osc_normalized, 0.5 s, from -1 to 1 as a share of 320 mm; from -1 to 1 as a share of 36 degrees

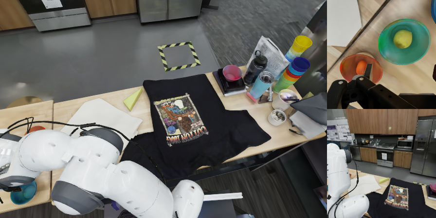R 343 668 166, 20 15 -97, -73 68 -5, 88. Camera 3 42 1092, 48 -6 -88, -12 -99 0

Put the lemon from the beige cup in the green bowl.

[0.000, 0.000, 0.001, -0.001, 0.009, -0.003, -1.00]
